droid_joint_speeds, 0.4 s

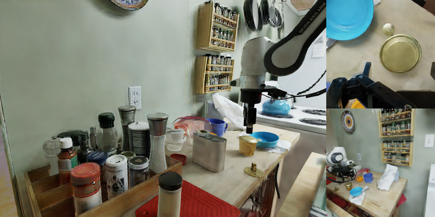R joints 11 -21 4 -168 0 147 -15, 317 77 100, -2 -2 -100, -48 88 -1, 88. Camera 56 772 321, 73 -65 -20, -67 -75 1

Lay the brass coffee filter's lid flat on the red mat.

[0.01, 0.06, -0.01, -0.04, 0.02, 0.11, -0.02, 0.00]
